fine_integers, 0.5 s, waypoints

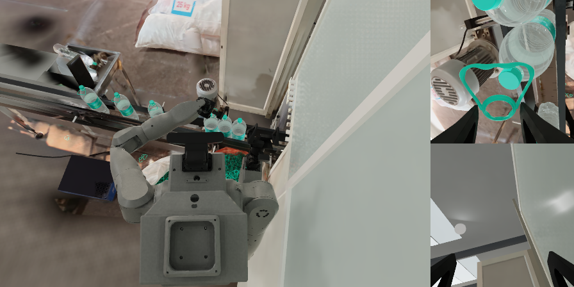R 291 -278 705, 30 -17 94, -6 -99 -16, 89. L 610 -33 395, 46 -13 -88, -76 46 -46, 40. Camera -189 -46 1488, 47 -2 -89, -2 -100 1
29130,-27798,70479,4724,-2564,30593,8878,60995,-3339,39480,-13825,23740,-4995,4028

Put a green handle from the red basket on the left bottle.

29178,-27718,70399,4790,-2519,30590,8878,60990,-3539,37880,-13795,23757,-4918,0
